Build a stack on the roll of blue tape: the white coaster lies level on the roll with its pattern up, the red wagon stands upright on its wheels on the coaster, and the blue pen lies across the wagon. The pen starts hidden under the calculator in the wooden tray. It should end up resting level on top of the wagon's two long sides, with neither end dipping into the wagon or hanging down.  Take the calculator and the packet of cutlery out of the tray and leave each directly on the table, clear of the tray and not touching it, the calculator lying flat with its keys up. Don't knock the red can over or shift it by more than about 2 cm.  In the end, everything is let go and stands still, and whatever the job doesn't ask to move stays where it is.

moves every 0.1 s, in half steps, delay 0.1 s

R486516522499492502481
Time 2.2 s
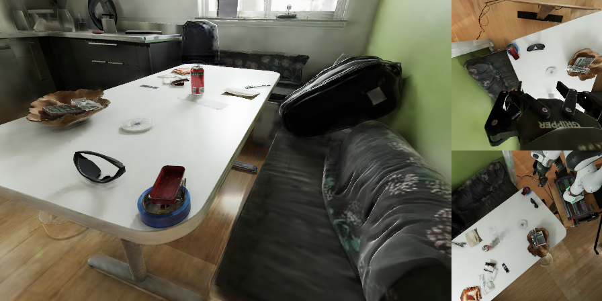C530 R440469354518597514418507557089e342401261

R470530542499482502481
R456546562498474503484
R460542560498476503495
R460544564499474504500
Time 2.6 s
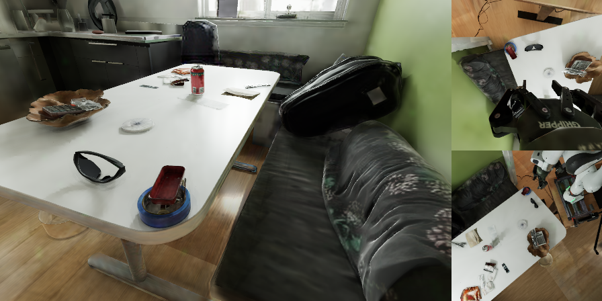C530 R435473360516598513413507549070e345400261

R459544566499472504500
R455548571499468504500
R462540561501474503500
R461542563501474503500
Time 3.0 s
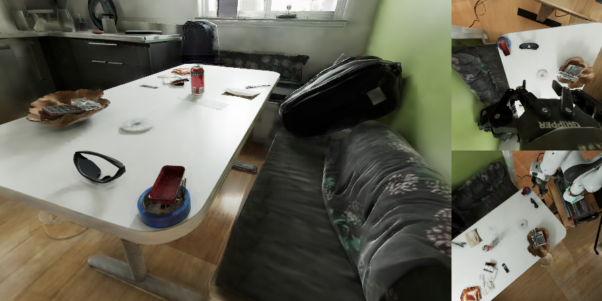C530 R429481370512598513407507536071e350398265

R459544566501472503500
R453548572499470504500
R460540560499474504500
R461542563499474504500
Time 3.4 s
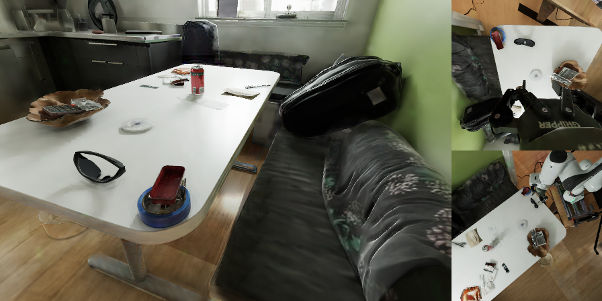C530 R423486377510599513403506525071e353396269

R460542567499472504500
R456544574499470504500
R463536567498474503500
R462536571498474503500
